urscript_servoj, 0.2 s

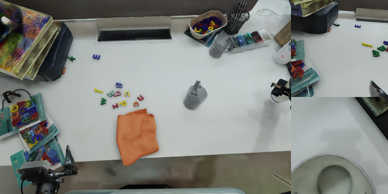R joints -32 106 80 -28 -1 0, 408 -553 97, 49 -30 -82, -53 -85 0, 64. L joints 3 3 1 -8 -1 -1, 241 306 117, 98 3 -20, 3 -100 3, 88. Camera 158 11 755, 37 -3 -93, -6 -100 0
servoj([-0.5504, 1.8415, 1.3977, -0.4871, -0.0242, 0.0009]) # right
rq_move(68) # right
servoj([0.0526, 0.0589, 0.0171, -0.1336, -0.0157, -0.0155]) # left
rq_move(0) # left

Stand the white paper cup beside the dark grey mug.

servoj([-0.4965, 1.7503, 1.2789, -0.4584, -0.0418, -0.0251]) # right
rq_move(74) # right
